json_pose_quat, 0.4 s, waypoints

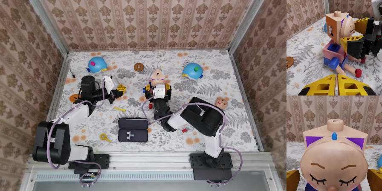R 363 -49 148, 100 1 -2, 2 -100 4, 81. L 323 126 187, 42 -87 -27, -90 -43 -1, 0. Camera -154 6 958, 49 2 -87, 0 -100 -3
{"right": {"position": [0.363, -0.049, 0.148], "rotation": [0.008, 0.714, 0.019, 0.700], "gripper": 0.081}, "left": {"position": [0.323, 0.126, 0.187], "rotation": [0.317, 0.671, -0.427, 0.516], "gripper": 0.000}}

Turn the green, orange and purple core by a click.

{"right": {"position": [0.350, -0.050, 0.156], "rotation": [-0.002, 0.702, 0.003, 0.712]}, "left": {"position": [0.323, 0.125, 0.187], "rotation": [0.319, 0.672, -0.424, 0.516]}}
